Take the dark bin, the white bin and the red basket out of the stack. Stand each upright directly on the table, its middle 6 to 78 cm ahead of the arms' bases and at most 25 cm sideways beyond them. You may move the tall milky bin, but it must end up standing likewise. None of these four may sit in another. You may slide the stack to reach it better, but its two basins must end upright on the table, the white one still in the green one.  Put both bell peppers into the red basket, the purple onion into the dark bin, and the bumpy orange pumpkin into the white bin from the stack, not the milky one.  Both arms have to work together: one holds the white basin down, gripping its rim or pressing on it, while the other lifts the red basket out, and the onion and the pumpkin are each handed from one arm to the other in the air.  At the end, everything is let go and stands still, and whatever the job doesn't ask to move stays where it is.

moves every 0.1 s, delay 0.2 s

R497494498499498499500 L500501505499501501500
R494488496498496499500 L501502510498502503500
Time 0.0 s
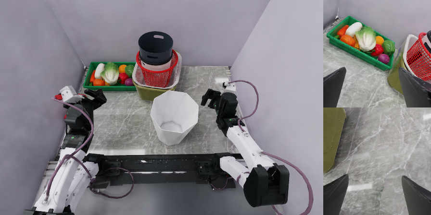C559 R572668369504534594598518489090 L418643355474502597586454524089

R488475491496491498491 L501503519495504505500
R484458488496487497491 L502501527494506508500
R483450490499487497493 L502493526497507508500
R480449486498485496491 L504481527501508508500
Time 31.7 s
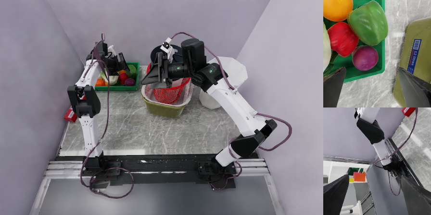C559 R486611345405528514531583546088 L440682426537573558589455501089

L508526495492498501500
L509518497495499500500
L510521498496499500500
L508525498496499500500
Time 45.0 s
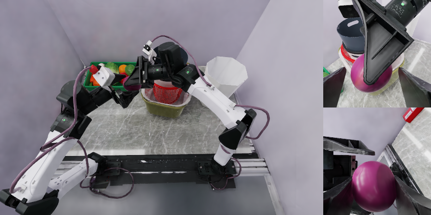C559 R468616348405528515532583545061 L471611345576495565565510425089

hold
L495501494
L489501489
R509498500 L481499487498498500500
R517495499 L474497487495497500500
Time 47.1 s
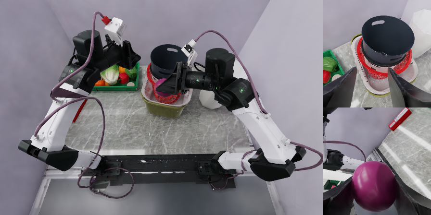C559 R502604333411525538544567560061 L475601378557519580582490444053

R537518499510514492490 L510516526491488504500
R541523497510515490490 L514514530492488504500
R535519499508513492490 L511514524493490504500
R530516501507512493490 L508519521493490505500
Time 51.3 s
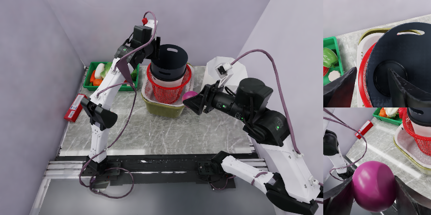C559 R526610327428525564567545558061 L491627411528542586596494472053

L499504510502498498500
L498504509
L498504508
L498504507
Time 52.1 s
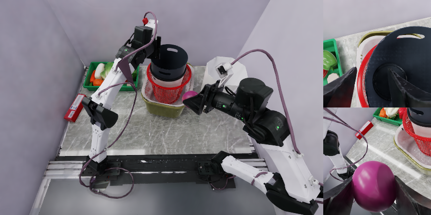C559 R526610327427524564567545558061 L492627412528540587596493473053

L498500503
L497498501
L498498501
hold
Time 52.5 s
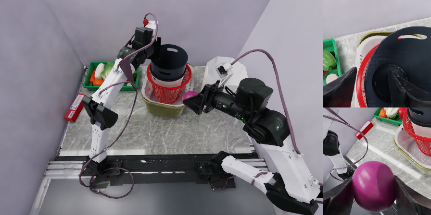C559 R526610327427524564567545558061 L492629413527540587596492473053

L499498499
L500499499
L500498499
L500499499
L500499499
L500499499
hold
hold
L500498499
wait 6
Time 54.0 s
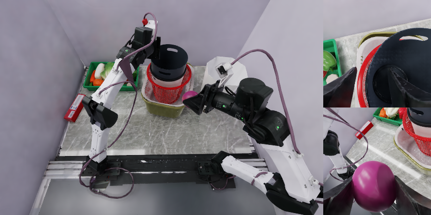C559 R526610327427524564567545558061 L491628414527539588596492474053

L500502499
L500502499
L500502500
L500502500
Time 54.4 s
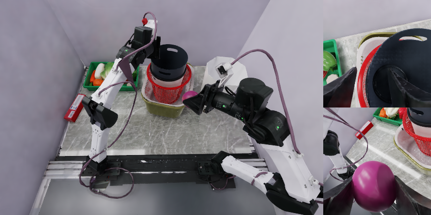C559 R526610327427524564567545558061 L491628414527540588596492474053

L499494497502500500500
L497487495504500499500
L494480490505498499500
L490471486506496498500
L491470487506495498500
L491474489505496498500
L495484492502497498500
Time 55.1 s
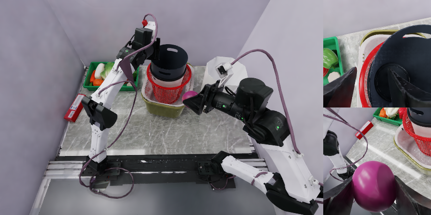C559 R526610327427524564567545558061 L490629413524541588597494476053

L499493493
L500496495499499499500
L501498496
L502500497
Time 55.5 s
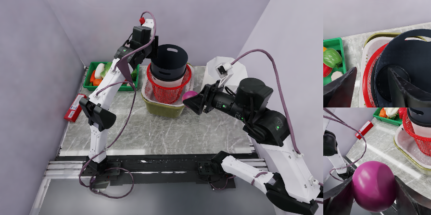C559 R526610327427524564567545558061 L488626412522539589598494479053

L503501499
L503501499
L503501499
L503501499
L503501499
L503501499
L503501499
L503500499
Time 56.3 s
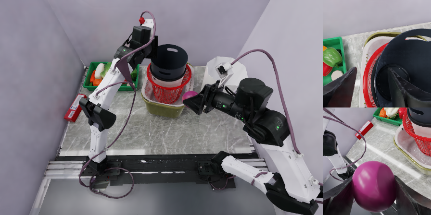C559 R526610327427524564567545558061 L488626412521540589598493480053

L503498499
L503496499
L502495499
L501495499
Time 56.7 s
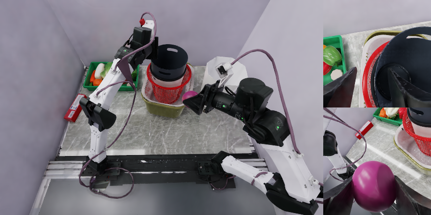C559 R526610327427524564567545558061 L488628412521541589598493480053

L499495499
L499496499
L499495498
L499496498
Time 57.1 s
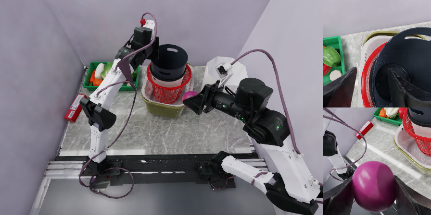C559 R526610327427524564567545558061 L489628412522540589598493480053

L499496498
L499496499
L499496499
L499496499
L499496499
L499497499
L499498499
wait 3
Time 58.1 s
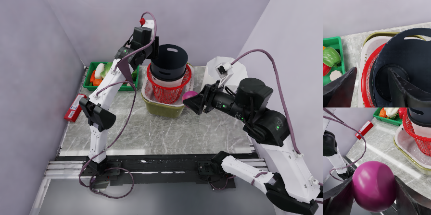C559 R526610327427524564567545558061 L488627412522539589598493480053

L500502501
L500502501
L500495499501500500500
L499488497503500499500
L501487497504500499500
L503486496504500499500
L505494499502500500500
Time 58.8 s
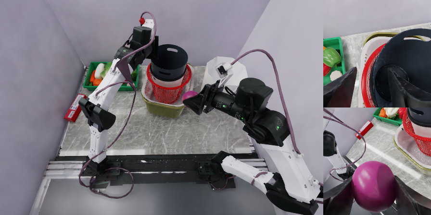C559 R526610327427524564567545558061 L488626412522539590598493480053

L506504502
L506510505499501501500
L505513507498501501500
L506516508497501501500
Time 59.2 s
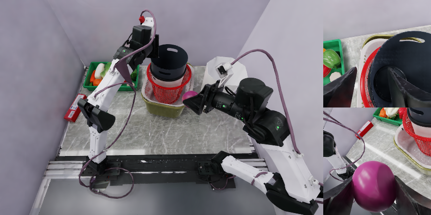C559 R526610327427524564567545558061 L489623410522536590597492479053

L506517508497501501500
L506519510496501501500
L507522511496501501500
L507523511496501501500
L506523509495501502500
L506522508496501502500
L506521508496501501500
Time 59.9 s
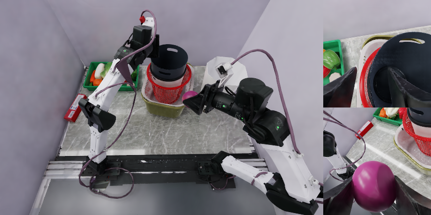C559 R526610327427524564567545558061 L489623411522536591597492479053

L505521508496501501500
L505521508496501501500
L505519507496501501500
L503515506497501501500
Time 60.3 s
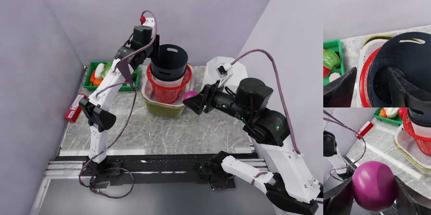C559 R526610327427524564567545558061 L490625412522537590598492479053

L501506503
L499496499
L498491498
L498491498
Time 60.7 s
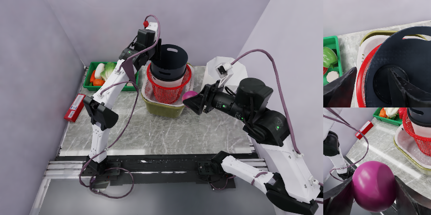C559 R526610327427524564567545558061 L491631414522541589598493479053

L498493498
L499497498
L499500498
L498500498
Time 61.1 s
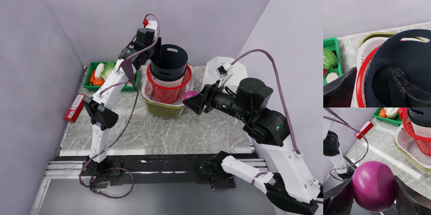C559 R526610327427524564567545558061 L492629413523539589597492478053

L499499498
L499499498
L499499498
L499499499
L499499499
L499499499
L499499499
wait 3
L499499499500500500460
L499499499500500500460
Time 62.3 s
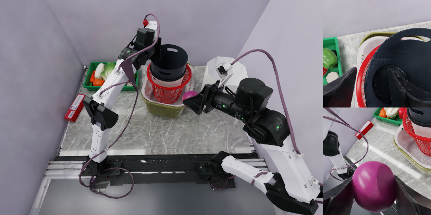C559 R526610327427524564567545558061 L492629413523540589597493478053

L500499499500500500460
L500500500500500500485
L501501500500500500492
L500500501500499500495
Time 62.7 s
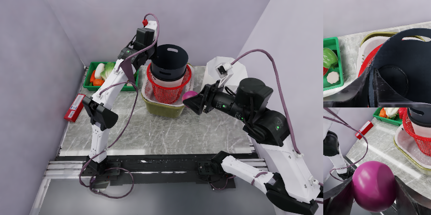C559 R526610327427524564567545558061 L491629413522540589597493479007

L501500501500499500495
L501500501500500500495
L500496500501500499495
L499492500502500498495
L497482497504500497495
L495472494507500495495
L493458489509500493495
L490444485512500491495
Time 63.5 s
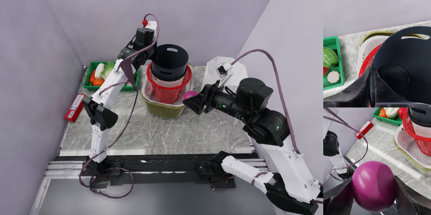C559 R526610327427524564567545558061 L491629413522540589597493479005

L492445488512500491495
L490440486513500491495
L489437485513500490495
L489441486512500491495
